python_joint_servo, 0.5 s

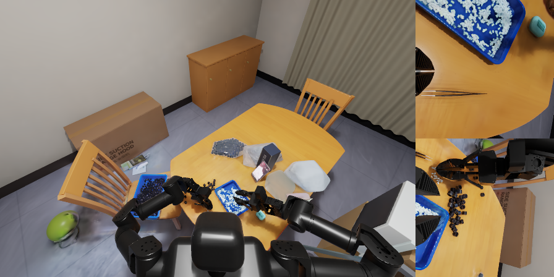R joints -47 -98 64 -147 -71 11 8, 343 -129 174, 46 76 -47, 86 -52 0, 26. L joints -49 45 -61 -117 7 30 -76, 329 21 41, -29 -53 -80, -87 49 -2, 2. Camera -62 22 1109, 67 1 -75, 0 -100 -1
right.servo_j([-0.819, -1.719, 1.119, -2.567, -1.248, 0.195, 0.137])
right.gripper.move(0.026)
left.servo_j([-0.857, 0.781, -1.062, -2.049, 0.129, 0.530, -1.325])
left.gripper.move(0.002)

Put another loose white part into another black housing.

right.gripper.move(0.027)
left.servo_j([-0.450, 1.205, -0.661, -2.250, 0.555, 0.647, -0.813])
left.gripper.move(0.000)
